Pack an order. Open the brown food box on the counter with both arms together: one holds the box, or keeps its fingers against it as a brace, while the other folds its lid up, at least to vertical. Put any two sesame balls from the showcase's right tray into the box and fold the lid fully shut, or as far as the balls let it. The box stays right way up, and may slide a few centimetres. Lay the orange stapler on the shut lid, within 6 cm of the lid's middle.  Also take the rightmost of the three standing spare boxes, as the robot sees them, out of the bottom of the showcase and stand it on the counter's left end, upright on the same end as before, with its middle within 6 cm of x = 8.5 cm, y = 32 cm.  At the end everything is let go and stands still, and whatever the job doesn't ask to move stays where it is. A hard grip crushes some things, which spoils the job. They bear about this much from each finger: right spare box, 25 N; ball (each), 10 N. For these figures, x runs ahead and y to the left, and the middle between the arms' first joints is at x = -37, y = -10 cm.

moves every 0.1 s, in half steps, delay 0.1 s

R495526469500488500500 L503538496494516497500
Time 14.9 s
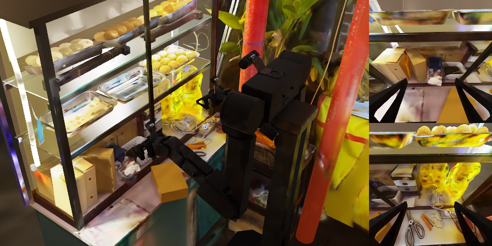C534 R522778705426536557561500579099e623788643 L453776610425536556560501580099e538787528

R487552435499476498500 L503576492487534493495
R492588405496466493490 L493618470477538490489
R491604396495462491490 L495638464472540485491
R490606397495464491488 L498638470472540485491
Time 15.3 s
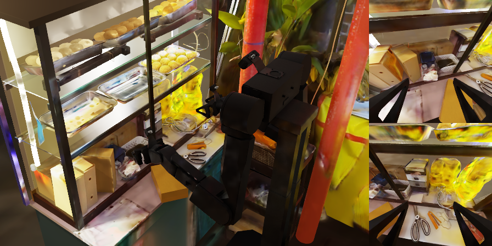C534 R519788690415535540543499590089e629787641 L455791610446543572581502559088e531782518

R488604398495464491494 L496634471475542486494
R489604395495462491490 L499634476477542485490
R492606398497462490494 L488624477477542490494
R494608397499464489491 L487622480477538490491
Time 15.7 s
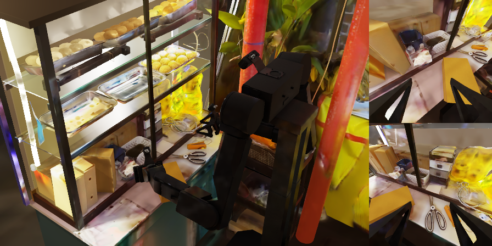C534 R516804670408536516517500599077e635785642 L458814607476556580596501528076e518775511

R493608395499464489494 L490630476477532490495
R493608395497462490490 L497628481485516492500
R492606398499462489494 L500628482490502494500
R484602405502464490492 L506602486493498495500
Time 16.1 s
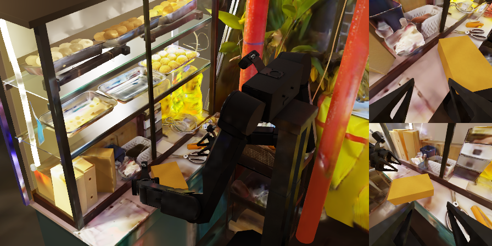C534 R515823648409540491491501600065e633785644 L457835604489562578599501513071e507772515

R472592406502468495500 L512576496494498497500
R465588410500476496500 L500534500
R458580407497482495500 L496512500
R463560424498488496500 L494502501
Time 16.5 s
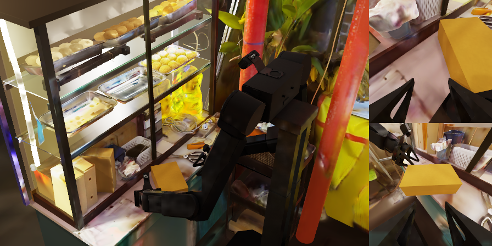C534 R510839631413542475473500596060e624787646 L460845604490564576599499514071e506773518

R471544448501492497500 L493500504
R484524477 L494502501
R490512489 L495502503
R491500496 L496502502
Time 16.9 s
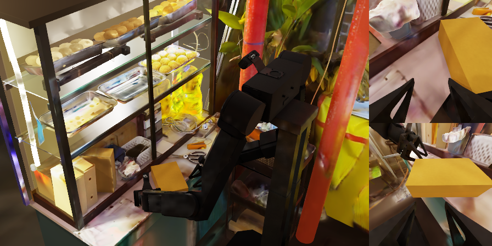C534 R508844625414543473470501595060e618788644 L459845604490564576599499514071e506773519

R491500496
R488500495
R489500497
R491498496
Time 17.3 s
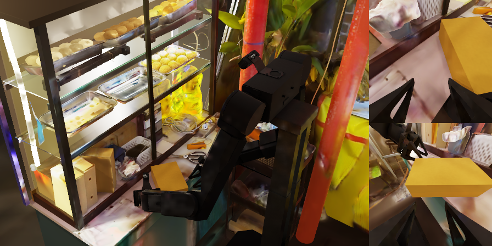C534 R507844625414543473470500595060e617788644 L459845604490564576599499514071e505773519

R495498496
hold
hold
hold
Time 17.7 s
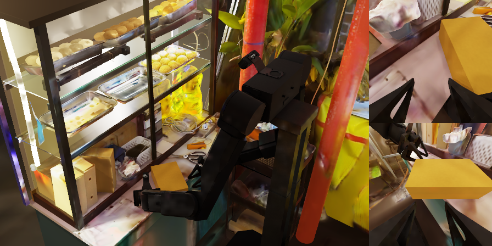C534 R507844625414543472470500595060e616789644 L459845604490564576599499514071e505773519

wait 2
R486500494 L507508501
R471498488 L515516503
R465494484 L523520506
R469494487 L526524502
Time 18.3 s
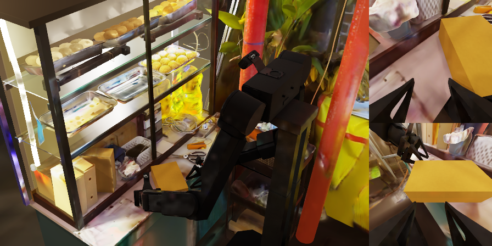C534 R502843623413542472470500595060e614789643 L460846606489564576599500514071e506774520

R480498492 L519518497
R483498493 L511512494
R479494490 L511508494
R474490489 L513508495
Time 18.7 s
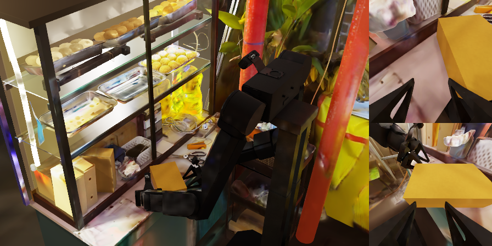C534 R500843622414543473470500595060e610789642 L459847606488563577599501515070e506774520

R479476486 L514508497
R484460486 L516506501
R486442482 L520506503
R485426479495500507500e513500495 L518506504
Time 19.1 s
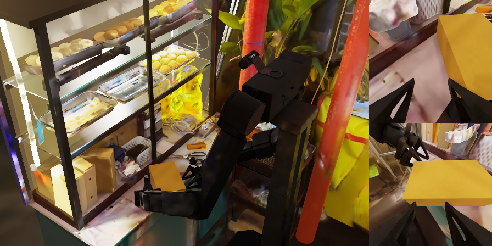C534 R499843622417548474470499595060e610789642 L459847606487563576599502515070e506774520

R477410478495500512500e509500495 L521506505
R475412473497496513500 L522506507500504496500
R468408469496498513500 L522506507502504495500
R465406466493498513500 L524506508502504495500
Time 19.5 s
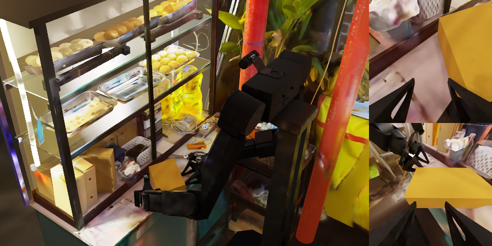C534 R498835622417549475470499595060e612789642 L458847606487564576599502515069e506774520

R459406465493498513500 L527508509
R452408464491498514500 L528508510
R475412473490498512500 L530506509503504496500
R500416487494498510500 L531508509502504495500
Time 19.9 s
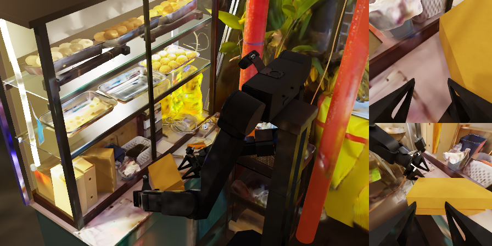C534 R494824619416547474470499595060e612789641 L458847605487564575599502516068e505774521

R525434501496498509500e536496513 L530508502502504495500
R545458517497500506500e551494521 L520506490
R559518528 L511506478
R554548531 L513508473
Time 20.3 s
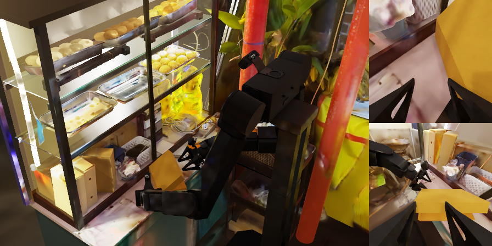C534 R498815620414541471468499595060e615789643 L460847607489563577599500514069e506774521

R544568529 L512508476
R541582531499504494500 L508504480
R538576525500502491500 L503500489
R534564518500502491500 L503498489
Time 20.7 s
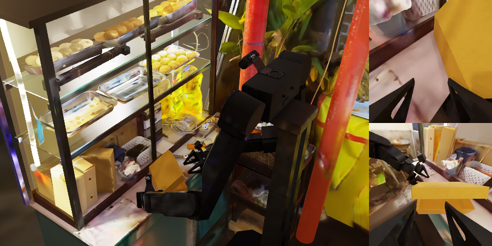C534 R503824624413540471468500595060e619788646 L462848605490564576599499514069e507774520

R523538515 L503498489
R519522510 L503498489
R514510509 L500498491
R514508509 L500498496
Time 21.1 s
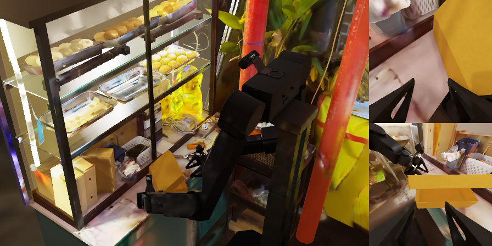C534 R504828624414541471468500595060e620788646 L462849604490564576599499513069e507774519

R514508509 L497496499
R514510509 L498496501
R510506506
R505502502
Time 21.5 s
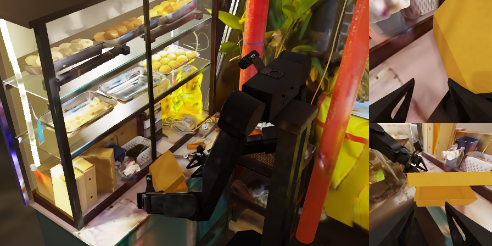C534 R506829625414542471469500595060e621787647 L462848604490564576599499513069e507774519

hold
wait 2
R478516500500496500500 L503500501
R456530498500492500500 L505500502
R442522496502494495500 L511500503
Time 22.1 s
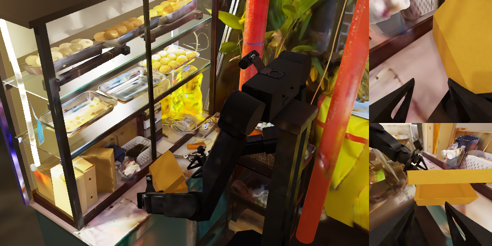C534 R505833626415543470467501595060e619788647 L463848604490564576599499513069e507774519

R435492484503498494500 L512502505
R445450468503498489500 L511502503
R447420467504496487500 L508504503
R427390472505498493500 L508504503
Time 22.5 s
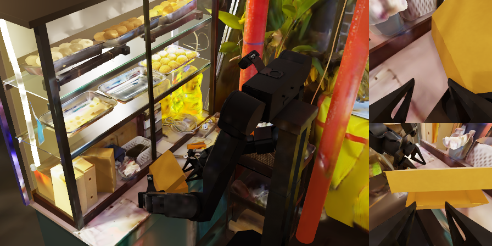C534 R498833624423557471467502594060e609789646 L464848604490564577599500513069e508774518

R410386474506498495500 L508504503
R403398465503498494500 L508504503
R401416466504500491500 L506502503
R413438466504498491500e397482501 L505502502
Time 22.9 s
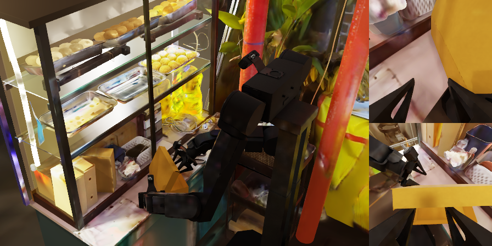C534 R484817620429566475467500594060e596788643 L464848604490564576599500513069e508774518

R424456470503498492500e406478515 L506502503
R459486478503496494500 L505500504
R483498484 L503500505
R494496483 L501498506
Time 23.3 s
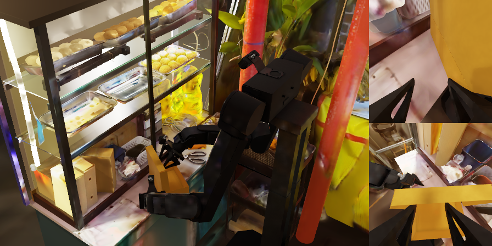C534 R474812618432569477467499595060e584786643 L464848604490564576599499513069e508774518

R494496485 L501498506
R494494485 L501498506
R494494485 L501498506
R495494487
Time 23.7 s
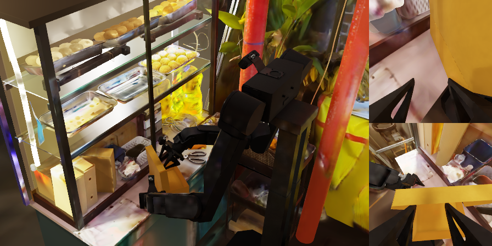C534 R474812617432569476467500594060e583786643 L465848604491564576599499513069e509775518

R496496493
hold
hold
hold
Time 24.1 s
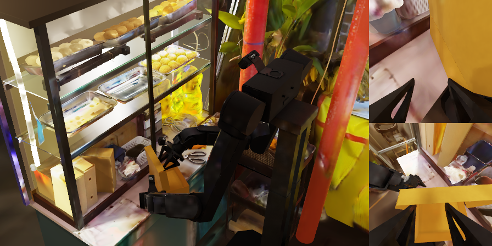C534 R474812616432569475466500594060e585786643 L465848604491564576599499513069e509775518

R535494516
R570488531
R588466569502508508500
R585454595505516513500e605508547
R566426619506524520500e595500548
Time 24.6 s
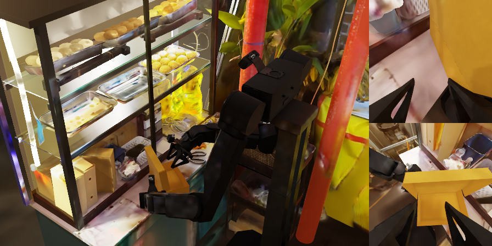C534 R488809624431568477470501595060e597787647 L465848604491564576599499513069e509775518

R558412625506526524500
R556408626504530525500
R563414625505530522500
R563414625505530522500
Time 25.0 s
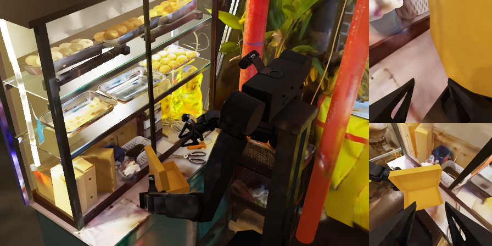C534 R498794647420559492488497599060e612787654 L465848604491564576599499513069e509775518

R562412628507528523500
R563412625507528523504
R564414629507530521500
R564414624507530521500
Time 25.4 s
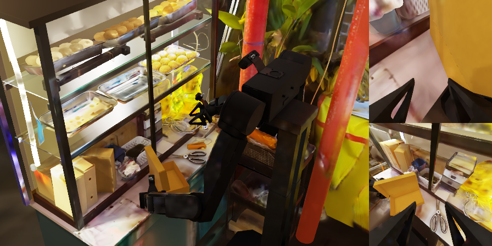C534 R509779671412547509508495600063e623784658 L465848604491564576599499513069e509775518

R564414624508530520500
R565416622508528520500
R566416623508528520500
R568418623507530519500
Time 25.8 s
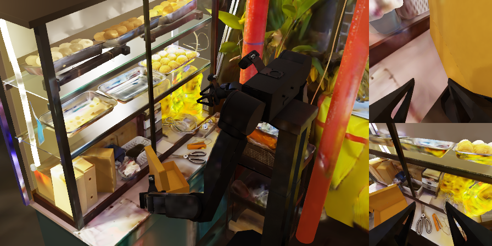C534 R519765695410534528528496596063e631781662 L465848604491564576599499513069e509775518

R568416623507530519500
R555414624508530520505
R549414630510532520505
R510428628505526513500
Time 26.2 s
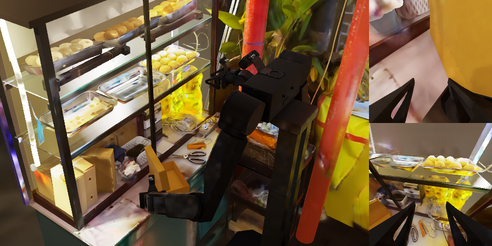C534 R530750717414521546547499588066e632778668 L465848604491564576599499513069e509775518

R485452627501520502500
R449476614497514495500
R433492602494510489500
R418508585493506486500
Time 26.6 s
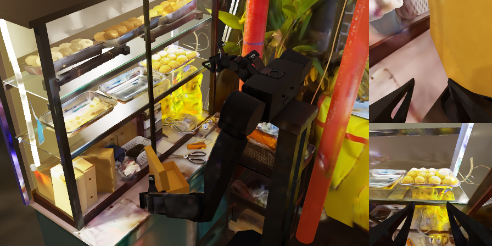C534 R522744738419523554556502583067e620774680 L465848604491564576599499513069e509775518

R422510583494506488500
R439510565495504491500
R458510549497504490500
R480508526499504494500
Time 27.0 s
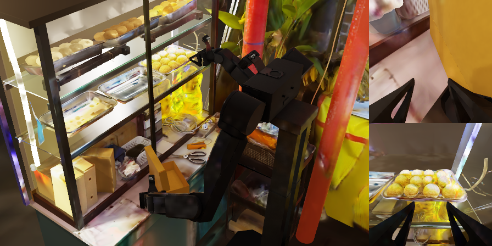C534 R509745751422530555558501582067e607768689 L465848604491564576599499513069e509775518

R492502511
R502496504
R502494504
R503494505
R502494504
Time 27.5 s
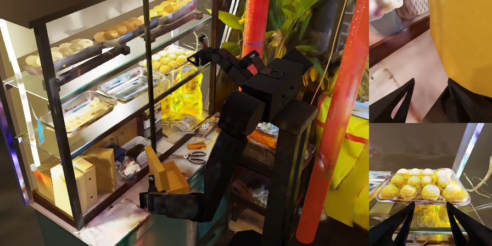C534 R508746752423531555558501581067e605767690 L465848604491564576599499513069e509775518

R502494504
R502494504
R501494502
R501496502
